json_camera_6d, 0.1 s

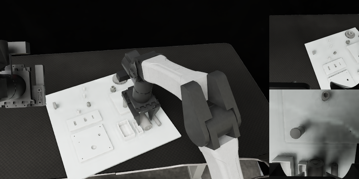R 34 105 842, -8 58 81, 89 -32 31, 45. L -282 31 662, -5 -6 100, 100 -4 4, 74. Camera 711, 0 -70 -72
{"right": {"position": [0.034, 0.105, 0.842], "rotation": [-0.441, -0.751, 0.491, 0.894, -0.322, 0.311], "gripper": 0.045}, "left": {"position": [-0.282, 0.031, 0.662], "rotation": [-0.039, -0.997, -0.059, 0.998, -0.042, 0.043], "gripper": 0.074}}

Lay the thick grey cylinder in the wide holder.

{"right": {"position": [0.034, 0.105, 0.842], "rotation": [-0.439, -0.752, 0.491, 0.895, -0.321, 0.310], "gripper": 0.020}, "left": {"position": [-0.282, 0.032, 0.662], "rotation": [-0.040, -0.998, -0.057, 0.998, -0.042, 0.043], "gripper": 0.074}}
